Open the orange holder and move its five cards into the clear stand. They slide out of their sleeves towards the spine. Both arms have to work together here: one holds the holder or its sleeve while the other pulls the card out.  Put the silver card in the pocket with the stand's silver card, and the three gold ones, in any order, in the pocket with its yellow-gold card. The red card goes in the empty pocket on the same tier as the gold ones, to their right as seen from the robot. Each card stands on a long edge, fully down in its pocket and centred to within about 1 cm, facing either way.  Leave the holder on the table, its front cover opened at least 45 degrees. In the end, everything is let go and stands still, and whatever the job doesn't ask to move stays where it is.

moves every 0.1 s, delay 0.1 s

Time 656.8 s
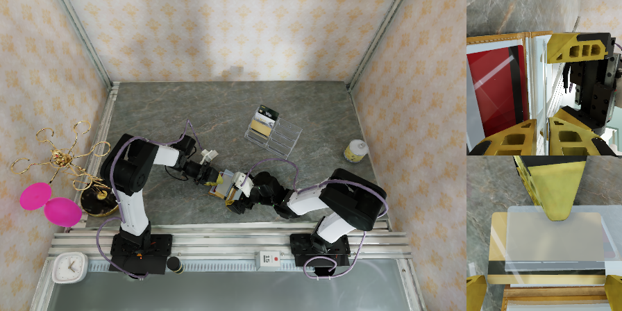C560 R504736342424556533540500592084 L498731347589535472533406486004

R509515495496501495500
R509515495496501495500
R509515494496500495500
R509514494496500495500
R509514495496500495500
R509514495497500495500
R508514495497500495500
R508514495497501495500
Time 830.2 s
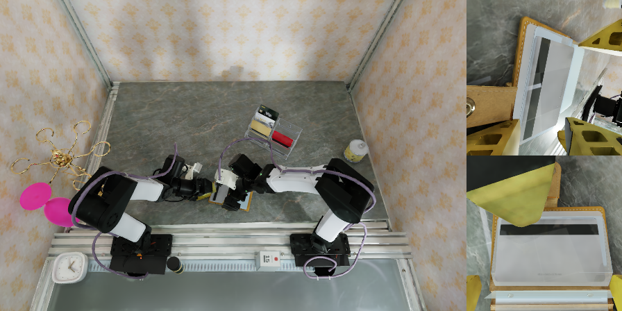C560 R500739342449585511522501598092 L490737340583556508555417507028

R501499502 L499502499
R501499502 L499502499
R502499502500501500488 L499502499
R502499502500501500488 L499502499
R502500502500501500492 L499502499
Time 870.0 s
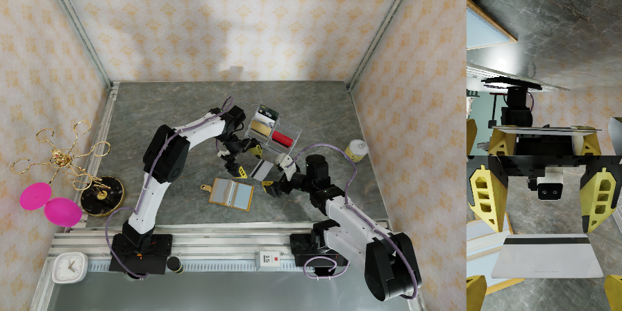C560 R537719353425548546554503584084 L526724359564562454555505584092

L508496501505499501500
L509495500505500501500
L509495501505500500500
L510493500505500500500
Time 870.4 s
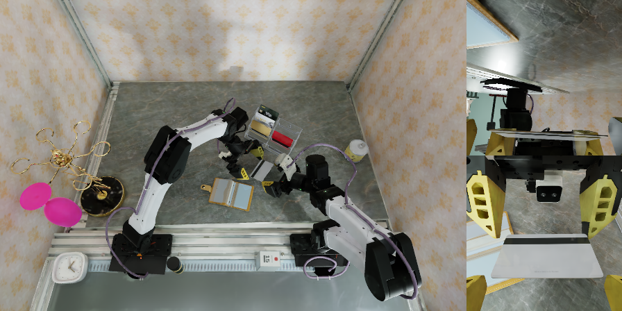C560 R537719353425548546554503584084 L528725358563563454554506584092

L511492499505500499500
L510492500505500499500
L508492501505500499500
L506492502505500499500
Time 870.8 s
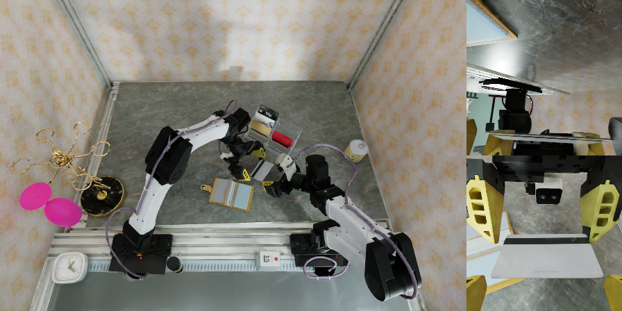C560 R537719353425548546554503584084 L529725357563563454554507584092

L506492503505500498500
L506492503506501498500
L506492503506501498500
L505492503505501498500
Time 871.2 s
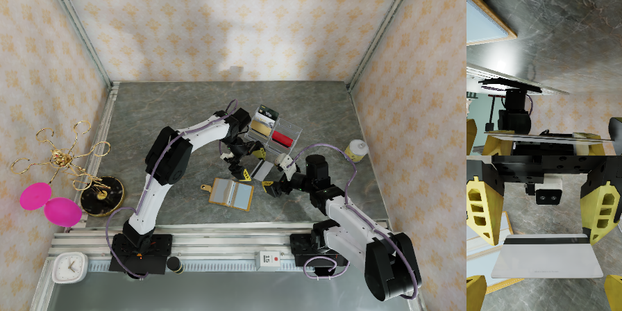C560 R537719353426548546554503584084 L529725357563563455554507584092

L503491503505500498500
L502491504504500498500
L502492504503500498500
L501495503
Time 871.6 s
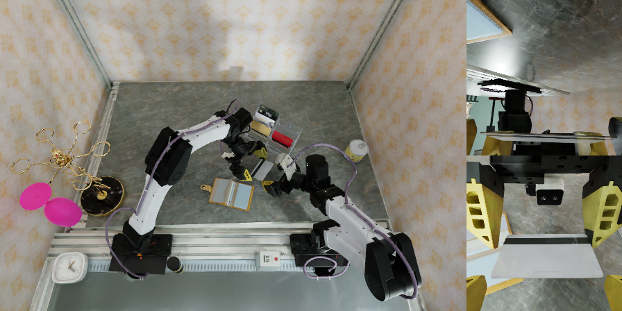C560 R537719354426548547554503584084 L530724357563564456555504584092

L501499503
L501499502
L501499502
L500500502
hold
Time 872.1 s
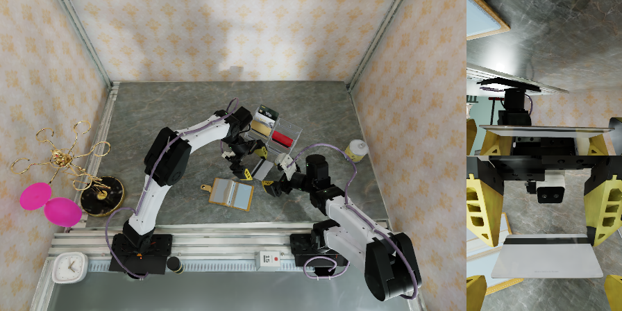C560 R537719354426548547554503584084 L531723357563564457555503584092

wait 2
L500501502
L500501504
L500501503
L499504500
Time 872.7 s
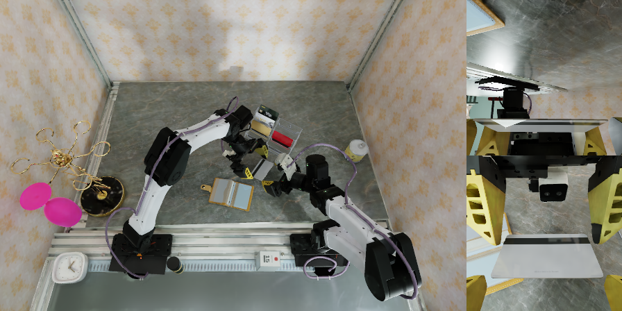C560 R537719354426548547554502584084 L531722358564564458555501584092

L498506498
L498506498
L498506498
L498506498
L498506498
L498506498
L498506498
L498505498
L499505499
L499505499
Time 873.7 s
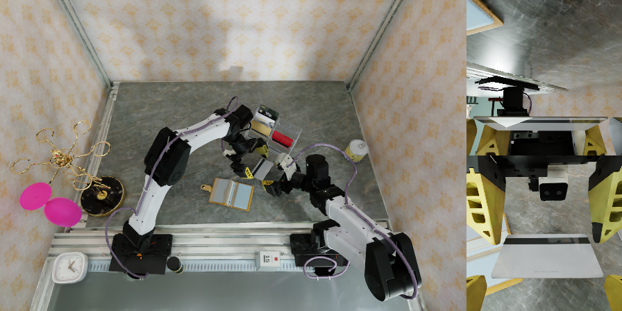C560 R537719354426547547555502584084 L531721358564564458555501584092

L499505499
L499504499
L500502499
hold
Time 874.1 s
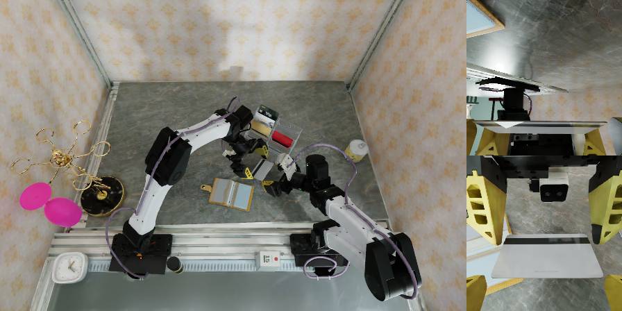C560 R537719354426548547554503584084 L531722358563565457555502583092

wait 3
L500501499500500500481
L500500499500500500481
L501500501500500500489
L501500501501500500490
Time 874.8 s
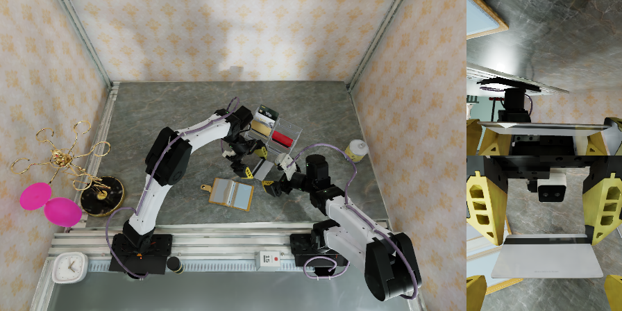C560 R537719354426548547555503584084 L531723358563565456555503583084

L501500501501500500490
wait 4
R500500500500500501514
R500500500500500501509
R500500500500500500506
R501499502
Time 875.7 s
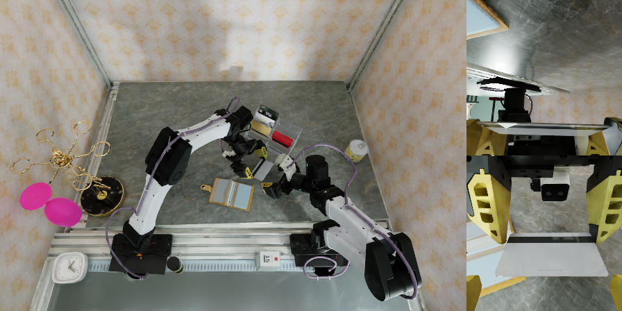C560 R537719353425548546554504584092 L531723358563565456555503583084

R501498503
R501498503
R502498501 L496499504
R504497500 L491498506
R507496498 L486496509
R509496497 L481494513
R510496497 L482491517501499501490
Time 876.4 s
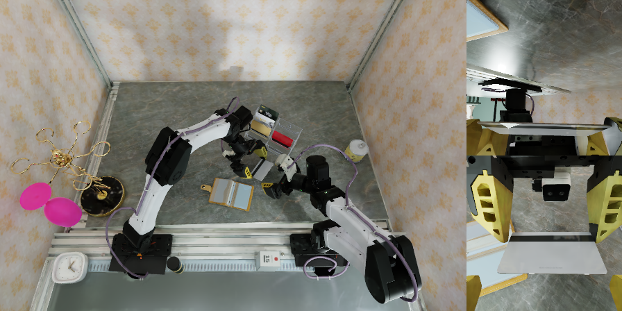C560 R537718352425547546554504584092 L530722359563565457556501583084

R511497499500501499500 L486490515502501501490
R511496502501502499500 L492490511505505503490
R511493505502502499500 L493491508509509505490
R511490508503503499500 L492492508513511507490
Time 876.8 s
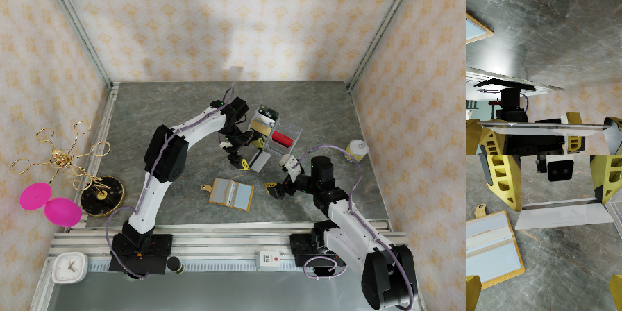C560 R540718352426548548556505582092 L528718366564566461556495582084

R512488510504504499500 L490492507516513509490
R511485512505505499500 L490494505518514510490
R511482514506506500500 L489496505518514510490
R510481516506506500500 L490498501519515511490
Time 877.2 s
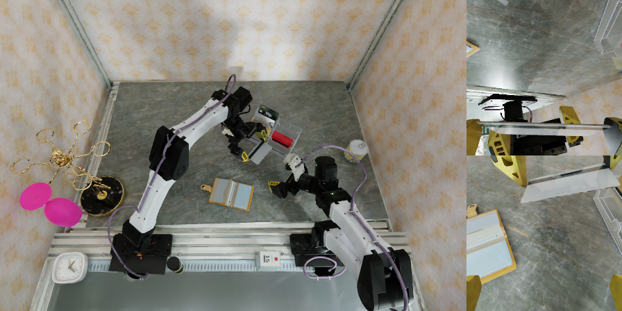C560 R544718353429548551560505580092 L528714372558575469564481574084

R511481518506508499500 L492498501519516511490
R512480520507509499500 L492498503520516511490
R514479522507510499500 L492498505520516511490
R515478524507511499500 L491499505521515511490
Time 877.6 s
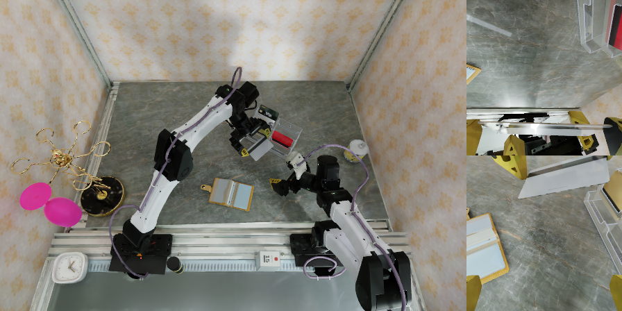C560 R546717355431547555563504577092 L529710375550584479575470559084

R516475527508512500500 L491499507521515511490
R516475528509513500500 L492499507522515510490
R517475529509513500500 L494495510523516509490
R517475531508514499500 L495494512524516509490
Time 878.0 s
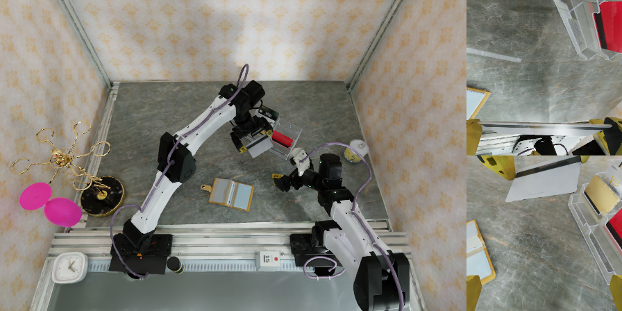C560 R548714359435546561569502572092 L528710377541591490584467542084

R518473532509514499500 L496489515525516507490
R515476527508512499500 L498486517527516506490
R512479521507509500500 L500482520528516505490
R510482517507507500500 L501480522529516504490
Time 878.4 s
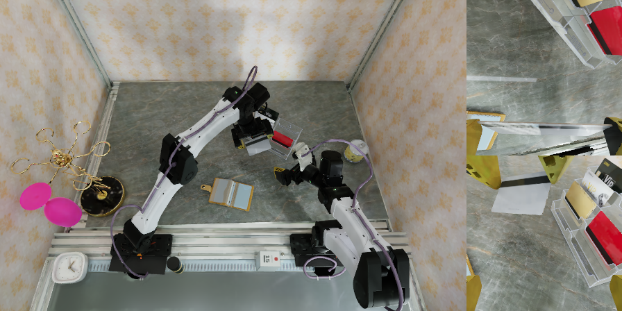C560 R551712364441545567575500566092 L528712380533595501592468522084

R508481515507506500500 L502472523530516503490
R508482515507505499500 L502470526531516502490
R507483514506505499500 L503467529532516501490
R506485512505504499500 L505468532532516501490
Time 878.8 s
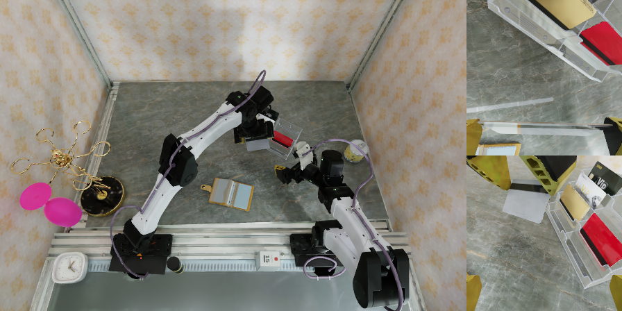C560 R552711365442544569577499564092 L528714385528595515596472501084

R504490508504503500500 L508467535532516500490
R502496504 L510468537532515500490
L511469537531515500490
L512468539531514500490
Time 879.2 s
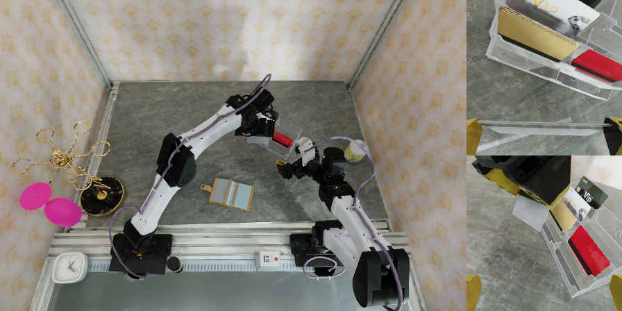C560 R553707368445540573579496562092 L530715393528591530595477481084

R500502498 L513466541531514500490
R499502498 L513469541529513500490
R499502498 L511474539526511500490
R499502498 L510481534523509501490
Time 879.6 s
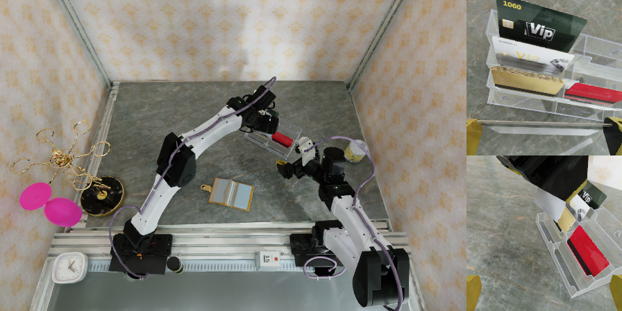C560 R553707368445540573579496561092 L534712402533583545591484462084

R499502498 L507488531519507501490
R500502498 L504495529516504501490
R500502498 L502500526513503502490
R500502498 L500504524511502502490
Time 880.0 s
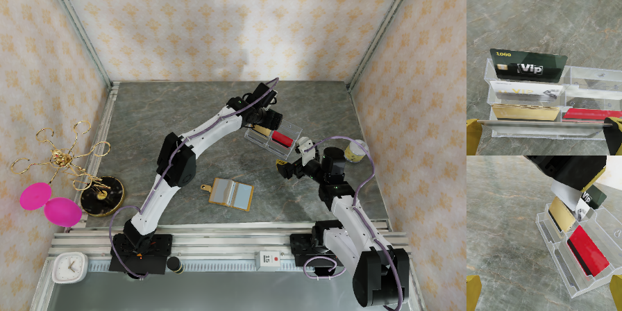C560 R553707368445540573579496561092 L537708408538575554587491451084

R499502498 L499503523510501502490
R499502499 L499500523510501501490
R499502499 L500499523510501501490
R500502499 L499498520509500500490
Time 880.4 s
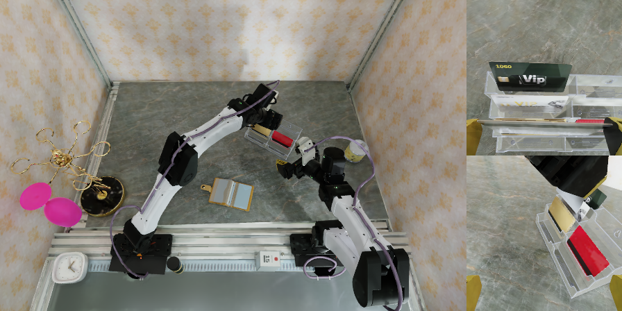C560 R553707368445540573579496561092 L538710410538574555585494448084

R500502499 L499496517508499500490
R500502499 L498493515507498499490
R500502499 L497494514507498499490
R499502499 L497494513506498499490
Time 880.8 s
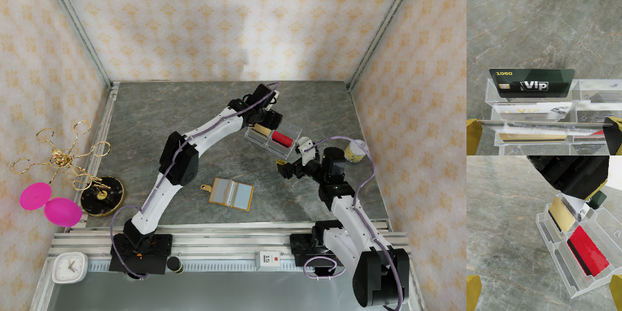C560 R553707368445540573579496561092 L538711412539573556585496447084

R499502499 L497495513506498500490
R500502499 L496495511505498500490
R500502499 L497497508503498500490
R500502499 L499499504
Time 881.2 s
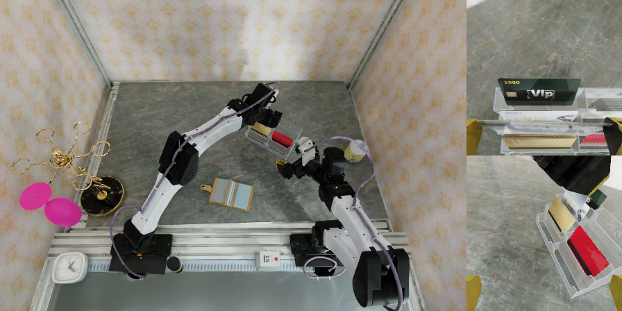C560 R553707368445540573579496561092 L538709414538570560585498448084

R500502499
R500502499
R499502499 L501501499
L501501499
L501501499
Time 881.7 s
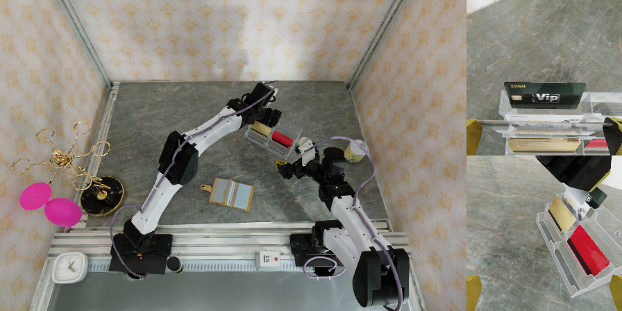C560 R553707368445541573579496561092 L537709415538570561586499449084

hold
hold
L501498499
L501498499
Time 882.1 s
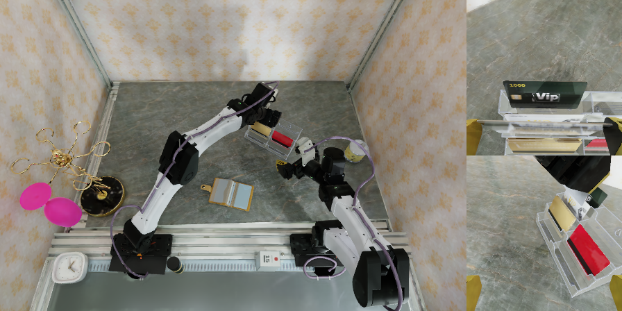C560 R553708368445541573579496561092 L537710415537570561586499449084

L501498499
L502501500
L502504500501499499490
L502507501
L502510501502499498490
L501513500502499498490
L501513499502499498490
L501506499504499497490
